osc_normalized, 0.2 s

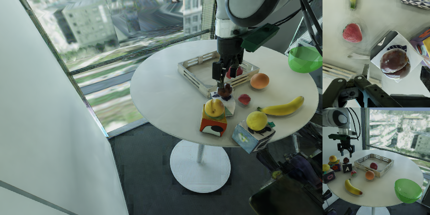R 503 134 139, -11 -4 -99, -30 96 -1, 78. Camera 156 509 496, 68 -22 -70, -41 -91 -12

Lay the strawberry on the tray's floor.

[-0.005, -0.194, 0.075, 0.030, -0.071, 0.048, -0.65]
